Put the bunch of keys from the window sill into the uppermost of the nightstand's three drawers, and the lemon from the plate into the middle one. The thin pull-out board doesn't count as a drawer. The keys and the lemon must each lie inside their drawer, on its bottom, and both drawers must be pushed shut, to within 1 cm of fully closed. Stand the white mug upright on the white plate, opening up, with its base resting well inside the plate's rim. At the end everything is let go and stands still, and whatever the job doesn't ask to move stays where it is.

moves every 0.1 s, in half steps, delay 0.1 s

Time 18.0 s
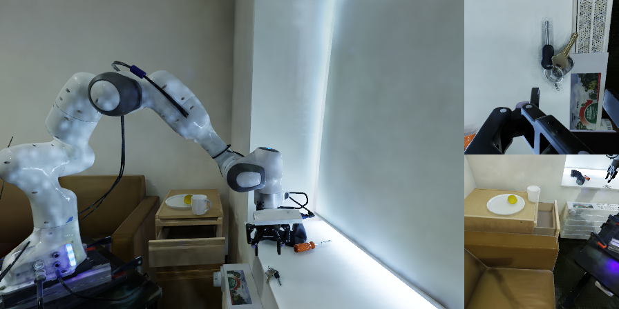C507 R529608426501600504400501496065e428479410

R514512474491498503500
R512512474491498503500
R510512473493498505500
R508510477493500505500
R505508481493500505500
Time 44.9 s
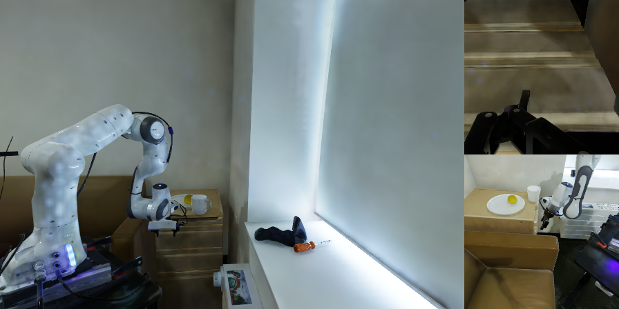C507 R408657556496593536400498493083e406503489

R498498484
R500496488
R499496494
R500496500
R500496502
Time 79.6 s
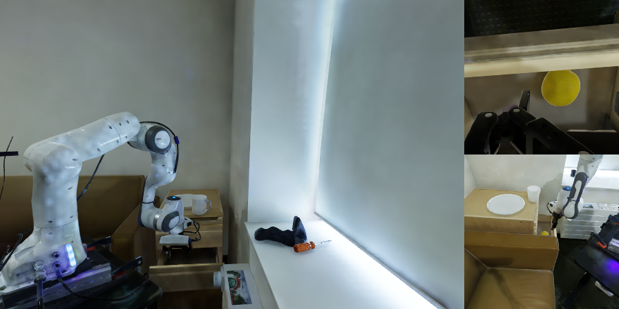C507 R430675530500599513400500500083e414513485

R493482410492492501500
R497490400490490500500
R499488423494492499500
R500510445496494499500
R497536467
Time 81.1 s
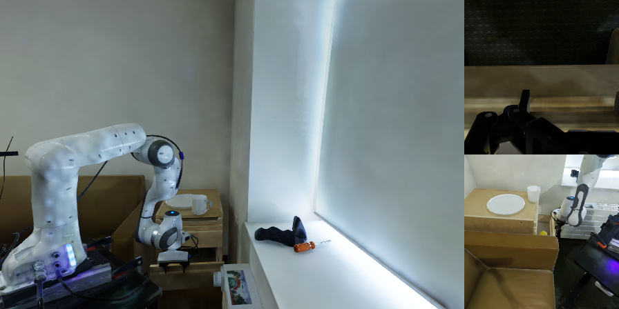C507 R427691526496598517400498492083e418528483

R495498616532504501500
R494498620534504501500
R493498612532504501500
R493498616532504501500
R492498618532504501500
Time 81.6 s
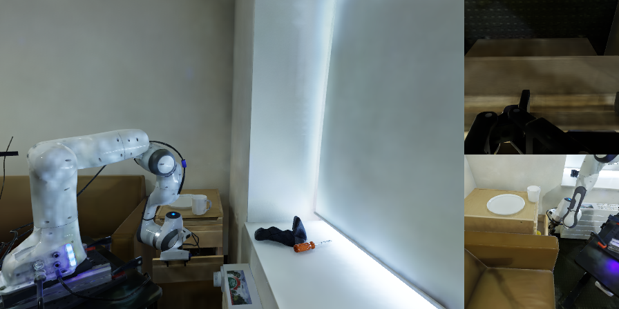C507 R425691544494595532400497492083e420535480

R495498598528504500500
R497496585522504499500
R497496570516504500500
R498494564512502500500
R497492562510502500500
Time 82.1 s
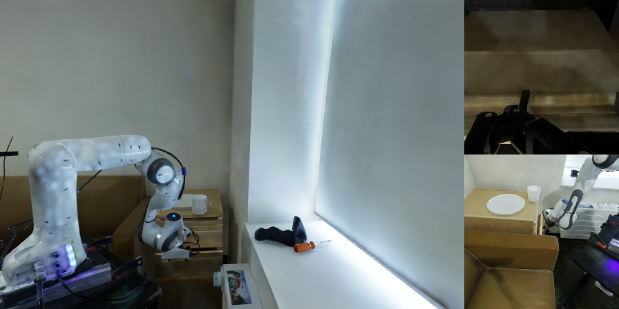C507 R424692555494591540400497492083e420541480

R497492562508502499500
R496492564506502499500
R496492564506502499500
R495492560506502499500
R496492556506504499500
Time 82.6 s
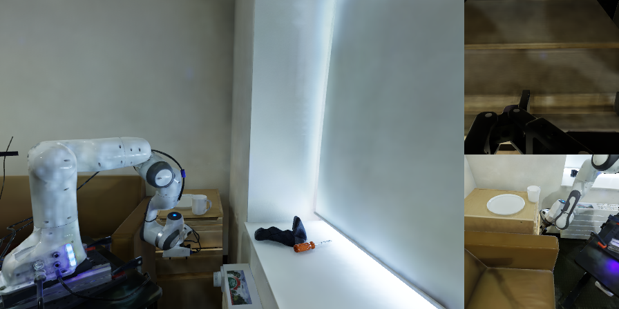C507 R423692561493591541400497492083e419544480

R497492546504504499500
R497492544504504499500
R498492542504506501500
R495492544504506501500
R495492544504506501500
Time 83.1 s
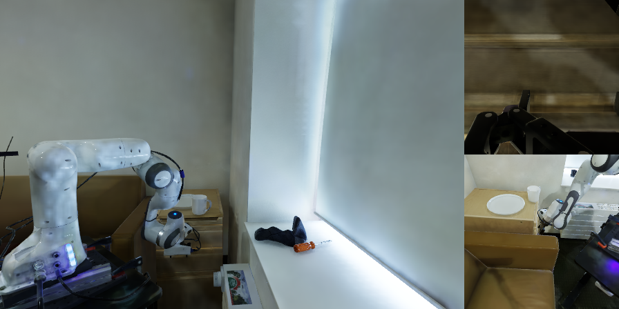C507 R423692565494591541400497491083e418545481

R496492540504506501500
R497492536504506501500
R497492530504508501500
R496492530504508501500
R496490530504508501500
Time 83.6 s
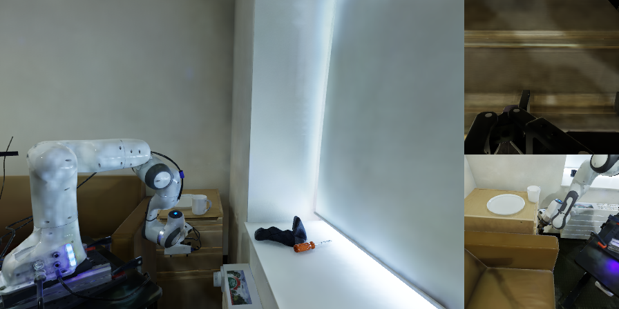C507 R423692566494591541401497490083e417546481

R496490530504508501500
R496490530506506501500
R496488530506506499500
R496488530506504499500
R496488528506504499500
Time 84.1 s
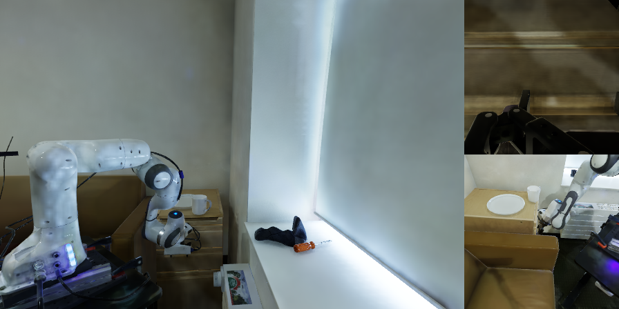C507 R423693566494591541400497491083e417545481

R496486528506504499500
R496486528506504499500
R498476500506504499500
R502464474506504499500
R506452446506504499500
R505452442
R510420423498506502500
R514392407493508503500
R515358411491510503461
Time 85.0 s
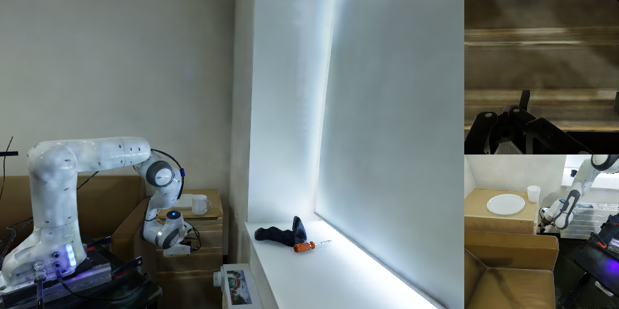C507 R426686563497589546400499495083e419539481

R508380422489508504461
R505366430487510504464
R502356436487514504473
R502342436487516504482
R504330436486518502491
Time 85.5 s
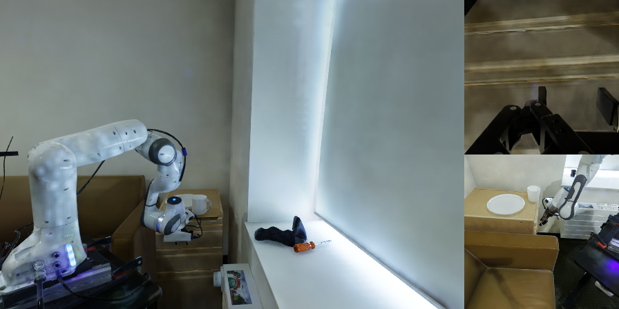C507 R430664560499589546400498502044e420517480

R498372435486512502500
R496370433484512502500
R498368433486514502500
R502352434486518502500
R504338436485518504500
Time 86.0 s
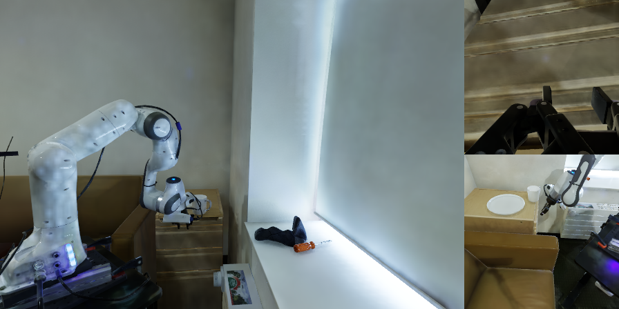C507 R433642559503590544400499509043e417496476

R502330436485518504500
R498374435485514504500
R500376431486514502500
R500376433488516502500
R504368460488520502500
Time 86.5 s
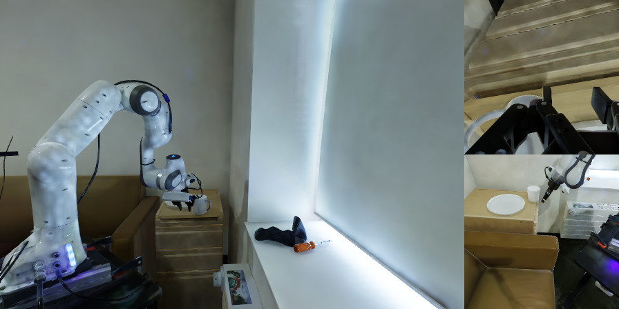C507 R436616558506591541402499518043e408475467

R509362483488522502500
R509394509488520502500
R507430531490516502500
R509466546490514502500
R511494536491512503500
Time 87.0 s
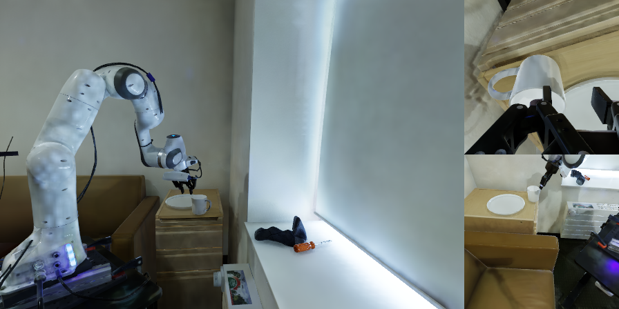C507 R437594565510593537404499528043e399464461

R513510532492510501500
R516520529494508501500
R518526527494508501500
R517526523494506501500
R518524515492506501500
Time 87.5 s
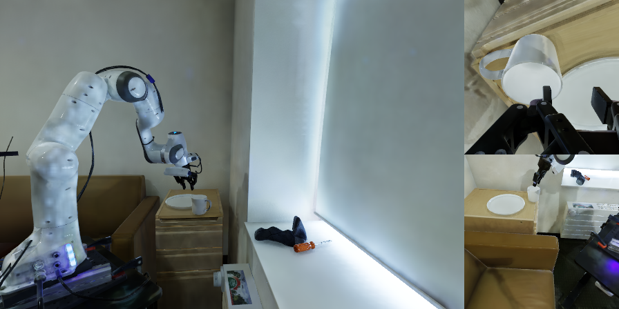C507 R438593574511593535405499532043e398466465

R517522509492506501500
R516518504494504499500
R516518502494504499500
R514518500494504499500
R514518498492504499500
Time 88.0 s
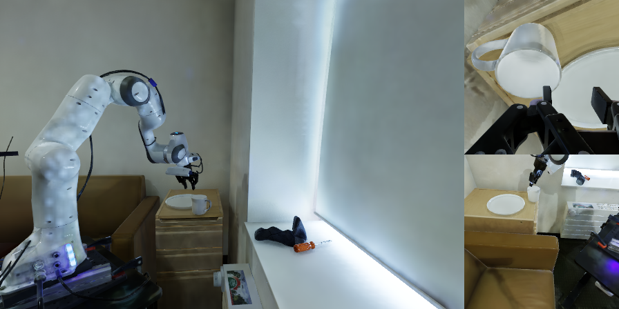C507 R439593579511593535406498533043e398469469

R513518494492504499500
R514516488494502499500
R513516482494502499500
R513516478494502499500
R513516478494502499500
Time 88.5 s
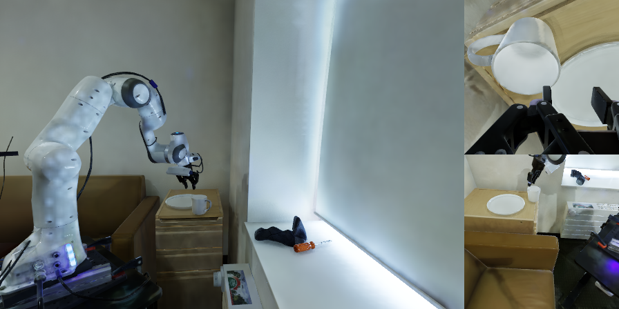C507 R439594581511593535406498534043e398470470

R511516477494502499500
R511514479494502499500
R506510485
R501504492
R497500495
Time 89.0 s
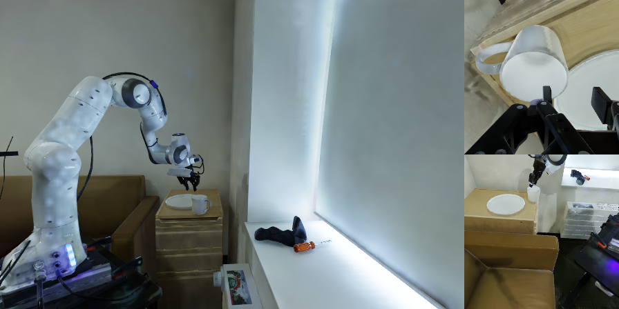C507 R441596579512594532406500535043e398470470

R496498499
R496498499
hold
hold
hold
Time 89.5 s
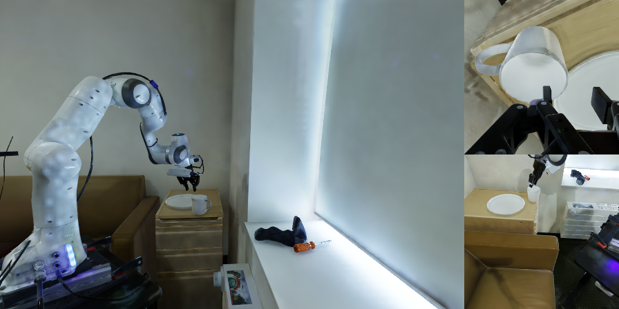C507 R441596579512594532406500535043e399471471

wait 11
R501526504
R505552509
R507572517
R508584528
R512586540
R517584547506500499500
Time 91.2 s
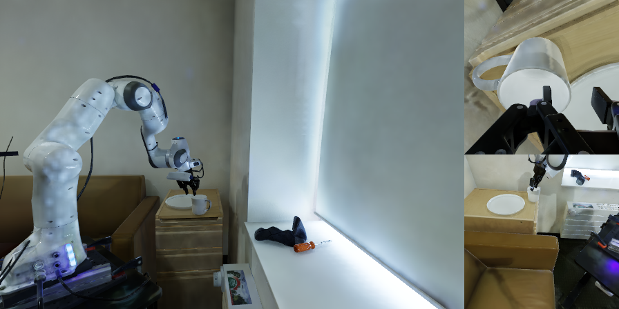C507 R440604578511595529406501535043e399474474

R515562545506500499500
R514542539506500499500
R513524534506500499500
R512512528506500499500
R510510526506500499460
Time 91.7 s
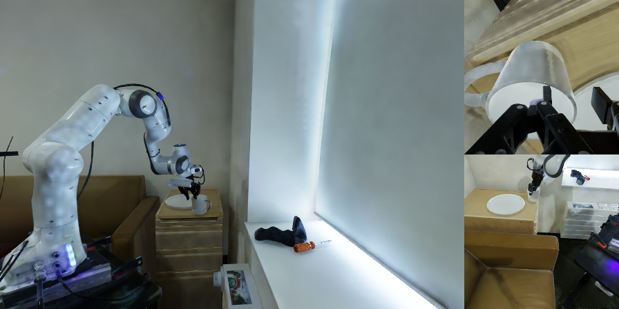C507 R441611580512595529406500535043e401480478

R507512519506500499460
R504512513504500501460
R501510506502500500469
R500504502500500500478
R500498500500500500487
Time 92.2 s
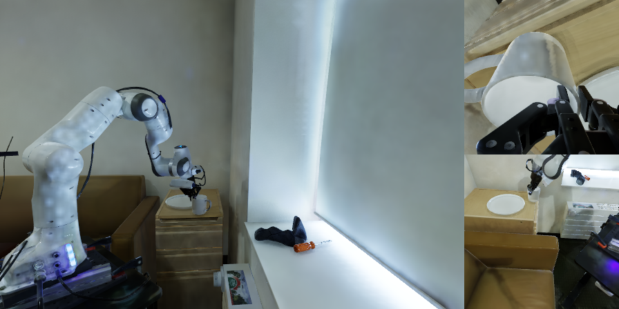C507 R442613583512594532406500535007e402482479

R498496498500500500493
R498498498500500500493
R498498498500500500493
R498498498
R498498498
R498498498
R498498498
R498476498
R498456498
R493438507
R485422516
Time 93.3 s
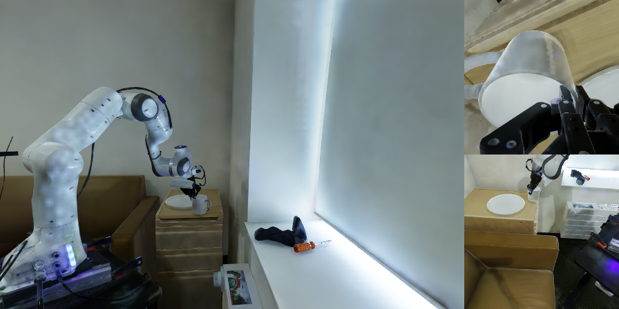C507 R443611584512594533406500535007e401482479

R476420527
R469422534
R474442526
R483460516
R493476503
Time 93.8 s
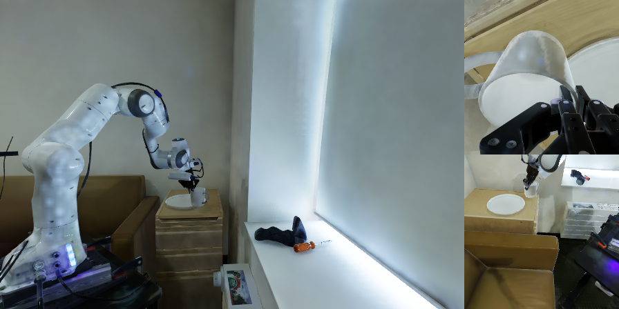C507 R438601590513593533406500535007e399478478

R501482496
R501484494
R503484496
R501482496
R500484498
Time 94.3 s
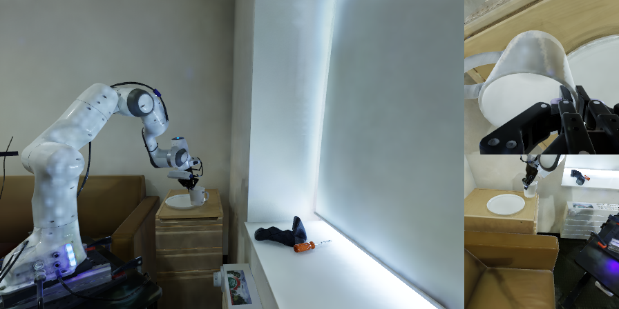C507 R439601590513594532406500535007e398478478

R498488498
R498496498
R496502499
R496504497
R496506497
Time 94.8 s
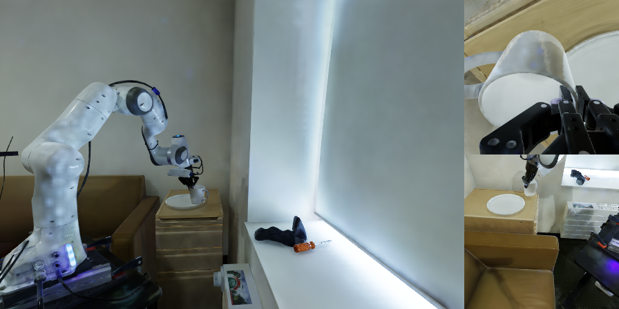C507 R439599590512594532407500536007e398477477

R498506498
R498506498
R500504498
hold
hold
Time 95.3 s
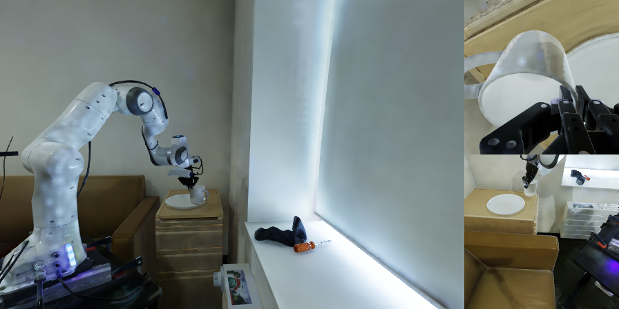C507 R438599589512594532406500535007e398477477

hold
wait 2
R484500528
R468500554
R462500563
R456502580
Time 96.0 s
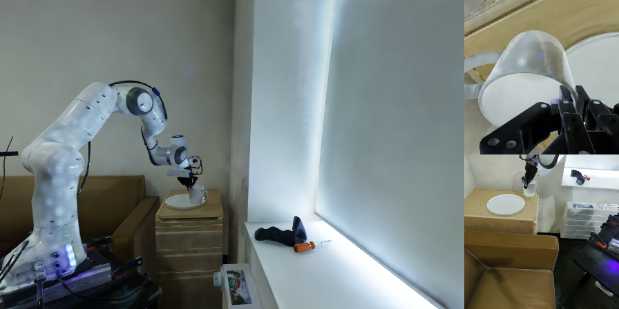C507 R435598592511594533406500533007e397478479

R456504590
R467506584
R468506588498506500493
R470508591498506498493
R476508581498506498493
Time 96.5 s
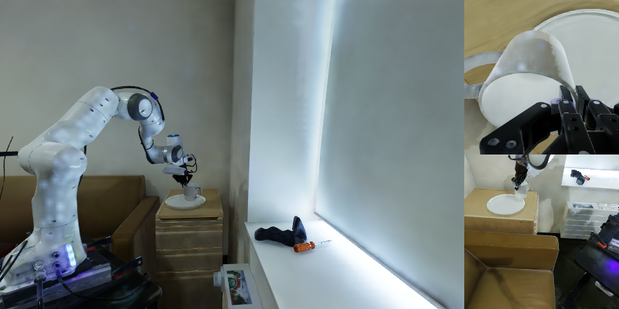C507 R425598605509594533405498532007e393483485

R471508587498506498493
R468508592499508496493
R473506585499508496493
R470512589499508496493
R468518592499506496493
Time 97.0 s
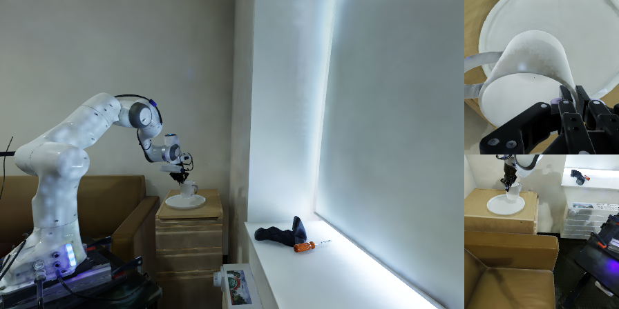C507 R417598618509594533405498532007e390491491

R476518579499506496493
R489538561499508496493
R500554542499508496493
R508560528499508496493
R511558520499508496493
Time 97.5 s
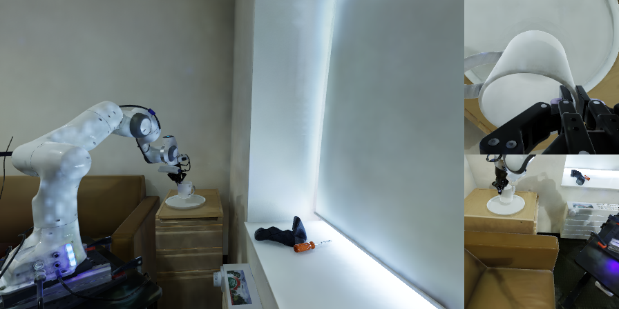C507 R413602625509594532405498532007e387499496

R509546518501506496493
R507536519501506494493
R505522521503506494493
R505512521503506494493
R505506519503506494493
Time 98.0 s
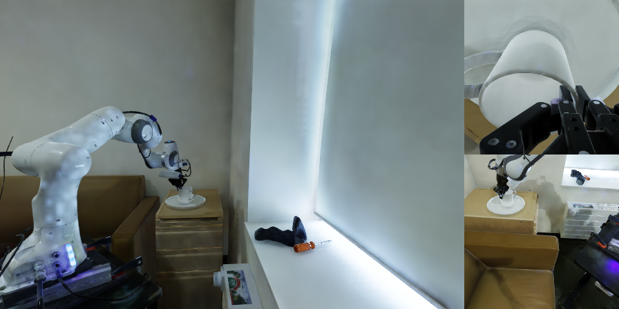C507 R413610626508595531405498533007e388505498

R506502517503506494493
R504504515503506494537
R504504515503506494537
R502506512501504494535
R501510508501502496526
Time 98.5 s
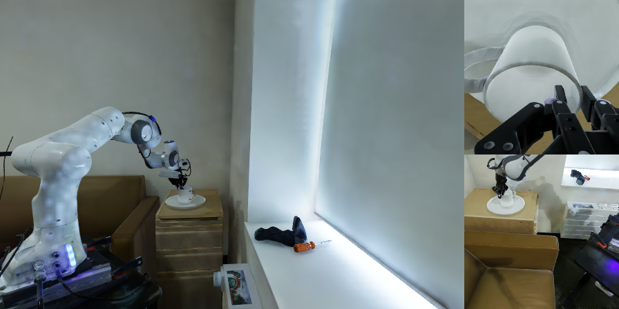C507 R414608628511594532406499534026e387506498

R502516502498502498518
R505514497498500500509
R505508495
R505502497
R503496496
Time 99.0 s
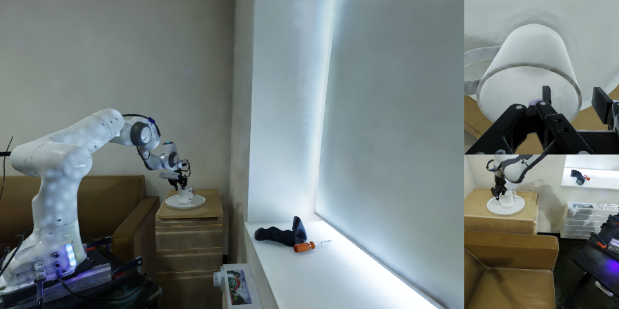C507 R414611628512594532406500535044e386508499

R503496496
R501498496
R499498494
R497498495
R492478489
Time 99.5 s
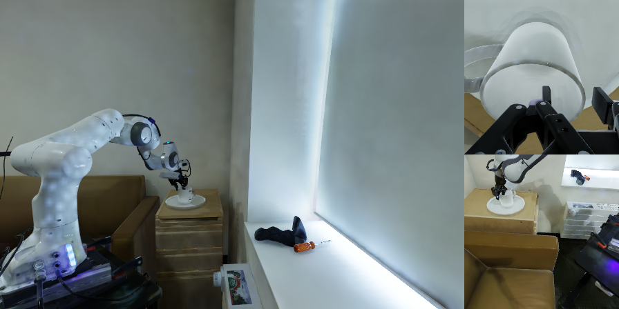C507 R415610628512594532406500535044e386507499

R489456480
R488436472
R488424460
R489408438
R490398418
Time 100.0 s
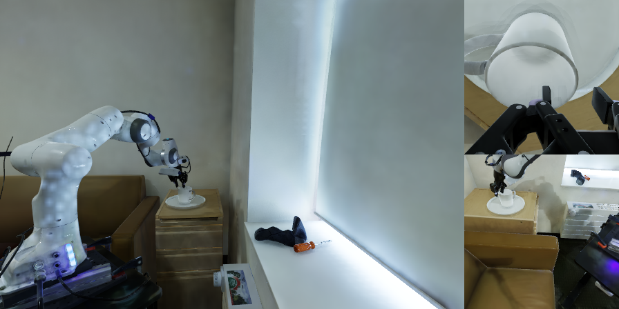C507 R414601628512593534406500534044e386501496

R493390400494500501539
R493386388494500501539
R490418403496500501536
R488452421496500501527
R487484441496500501518
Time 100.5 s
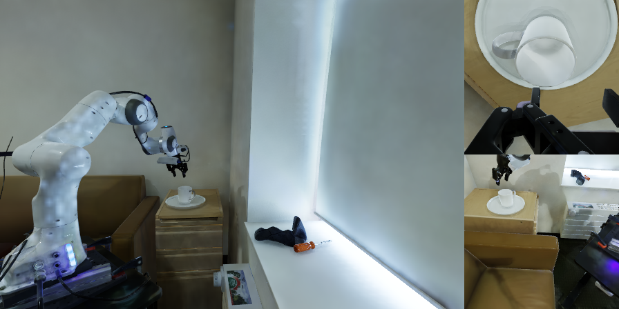C507 R415585619513593534406500535068e386485489

R486502459495500503510
R488506470
R491502478
R494496483
R496494489
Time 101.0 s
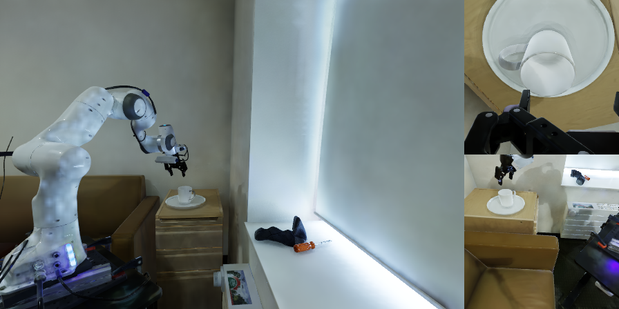C507 R414584614512594531406501534083e386480486

R497494493
R496496497
hold
R499502504
R501504504
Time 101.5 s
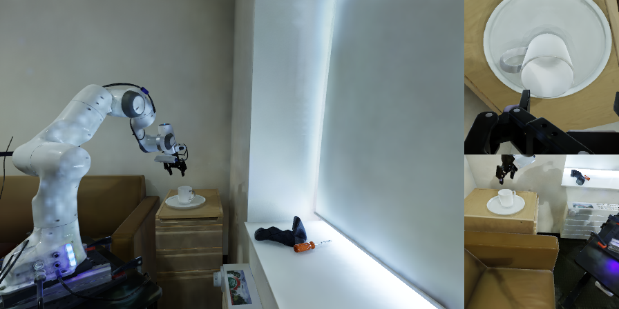C507 R413583613511594531406500535083e385479485

R501504504
R501502506
R501502506
R501502506
R501502506
R501502506
R501502506
R501502506
R501502506
R501502506
R501502506
R501502504
R501502504
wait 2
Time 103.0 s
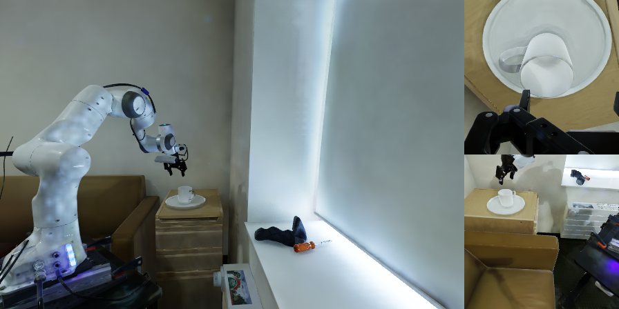C507 R413584613511594531406500535083e386479485

hold
hold
hold
hold
hold
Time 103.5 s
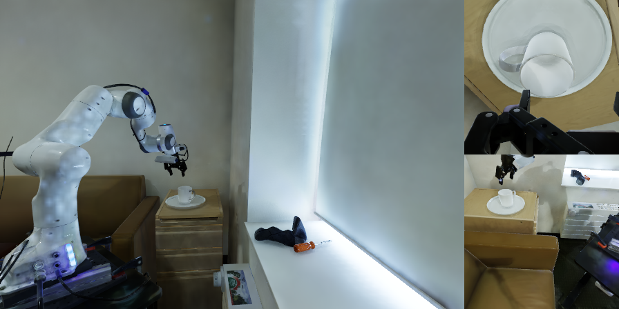C507 R413584613511594532406500535083e386479486

hold
hold
hold
hold
hold
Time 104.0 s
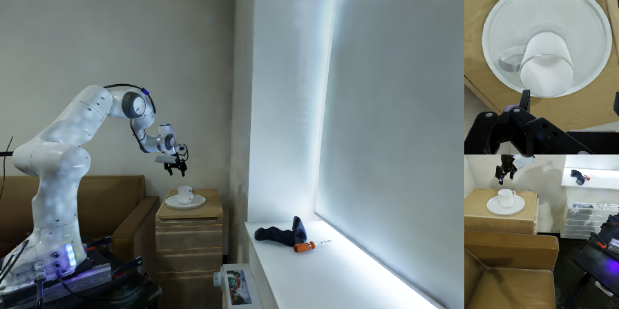C507 R413584613511594532406500535083e386479486

hold
hold
hold
hold
hold
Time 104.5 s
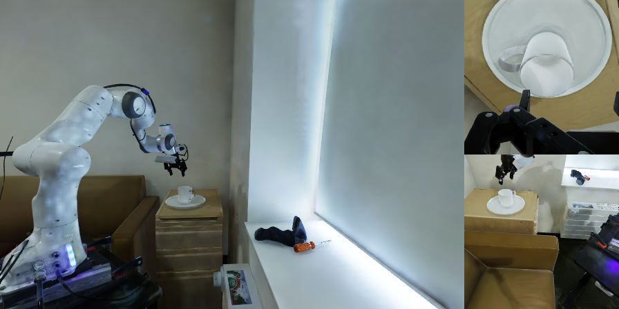C507 R413584613511594532406500535083e386479486

done
